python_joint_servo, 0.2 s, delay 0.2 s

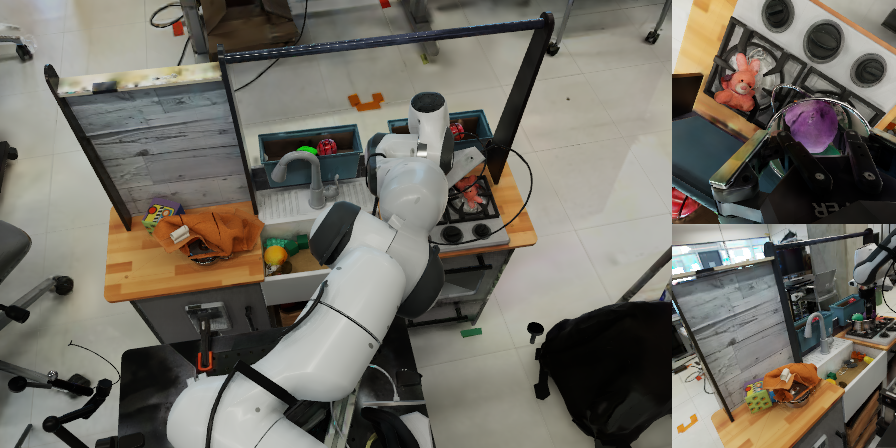R joints -39 79 19 -49 -34 132 -48, 682 -422 98, 4 -19 -98, -53 83 -18, 51. Camera -139 -80 1271, 53 -6 -84, -12 -99 0
arm.servo_j([-0.689, 1.380, 0.326, -0.850, -0.591, 2.306, -0.836])
arm.gripper.move(0.051)

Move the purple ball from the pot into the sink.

arm.servo_j([-0.730, 1.131, 0.339, -1.170, -0.601, 2.351, -0.760])
arm.gripper.move(0.011)
